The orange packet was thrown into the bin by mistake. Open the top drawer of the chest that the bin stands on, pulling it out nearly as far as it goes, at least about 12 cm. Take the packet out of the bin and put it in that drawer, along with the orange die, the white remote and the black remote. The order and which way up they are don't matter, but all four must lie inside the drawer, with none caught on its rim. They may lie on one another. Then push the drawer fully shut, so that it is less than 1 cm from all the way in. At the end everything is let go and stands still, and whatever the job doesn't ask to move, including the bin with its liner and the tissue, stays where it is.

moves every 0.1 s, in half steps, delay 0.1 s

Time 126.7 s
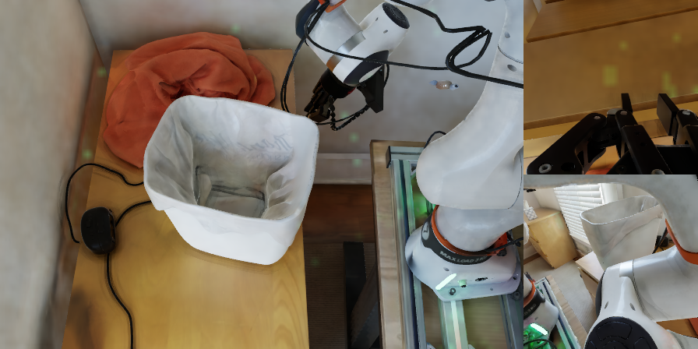C559 R529758446460592500484493402040e580603396

R539402480498506479540
R541428479497506482540
R539454480499506486531
R538478481498506490522
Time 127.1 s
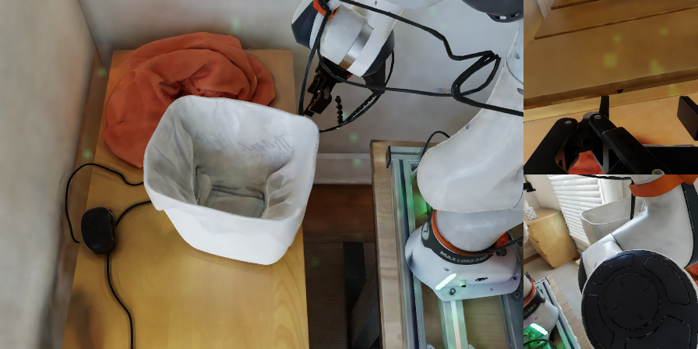C559 R529747445465594500483493402071e578596384

R536494483499504492513
R533498487497504493500
R530498490498504494500
R525496492
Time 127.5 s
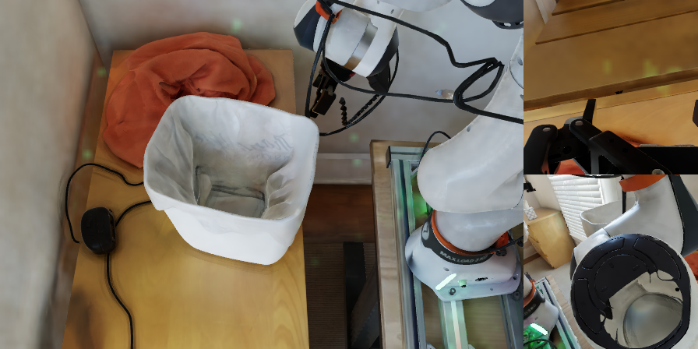C559 R531746444467595500482493402089e579595381

R515494494
R505494496
R499496498
hold
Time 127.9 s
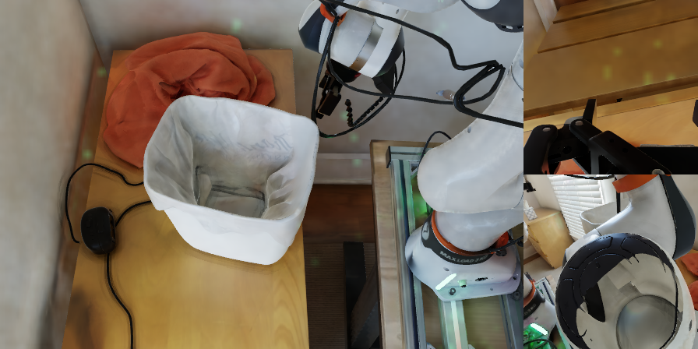C559 R534746443469595500480493402089e579594379

hold
hold
hold
hold
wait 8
